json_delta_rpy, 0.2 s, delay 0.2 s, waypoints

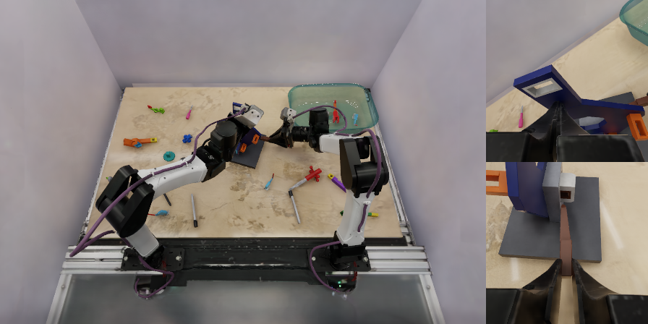R 435 -99 77, 23 94 -26, 97 -24 -1, 13. L 420 29 227, 95 -29 -13, -32 -83 -45, 0. Camera -155 12 954, 48 0 -87, 0 -100 0

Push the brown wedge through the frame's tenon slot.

{"right": {"position": {"x": 4.1, "y": -1.8, "z": 1.6}, "rotation": {"roll": -1.3, "pitch": -0.3, "yaw": -0.1}, "grip": 0.00}, "left": {"position": {"x": -0.9, "y": -0.3, "z": 0.4}, "rotation": {"roll": -0.2, "pitch": -0.1, "yaw": -0.2}}}
